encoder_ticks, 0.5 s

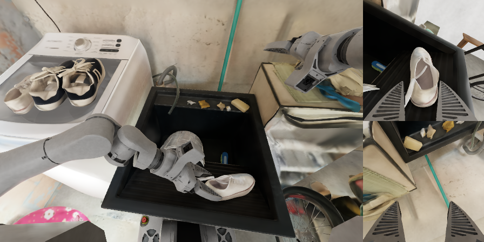R joints -78 -71 43 -148 -49 13 72, 528 -328 297, 86 -10 -49, 31 88 37, 119. L joints 32 60 49 -148 -67 59 -7, 196 -84 8, -10 -72 -69, -93 -18 33, 80. Base. Head 0 51. Camera 47 23 546, 64 -1 -77, -2 -100 -1
1166,1246,2535,364,1493,2193,2870,119,2411,2736,2602,365,1289,2714,1974,80,0,0,2048,2048,2624

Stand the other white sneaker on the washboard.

1166,1246,2535,364,1493,2193,2870,119,2409,2775,2548,341,1223,2717,1973,82,0,0,2048,2048,2623
